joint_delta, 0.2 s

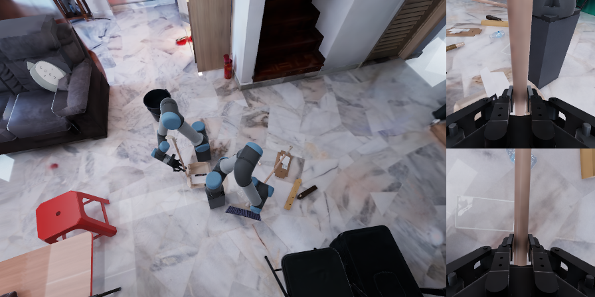R joints -227 -63 128 -345 86 100, 318 -367 232, 18 -8 -98, 54 -83 16, 18. L joints -3 -66 136 -105 -62 -162, -202 11 283, 70 -50 -51, -59 -81 0, 17. Camera -92 -812 1918, 14 49 -86, 96 -28 0

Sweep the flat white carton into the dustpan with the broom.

R498649349493598706482 L500500500500500500483
